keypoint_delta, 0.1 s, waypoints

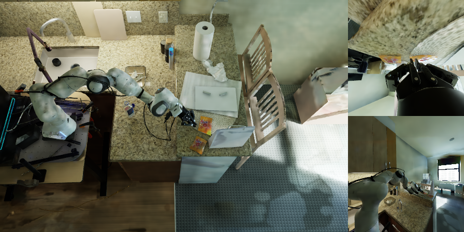R 149 1479 682, 65 66 -37, 48 1 87, 13. Camera 1641, 1 89 45, 100 -1 0

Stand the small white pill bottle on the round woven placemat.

R450490510497500496503500504
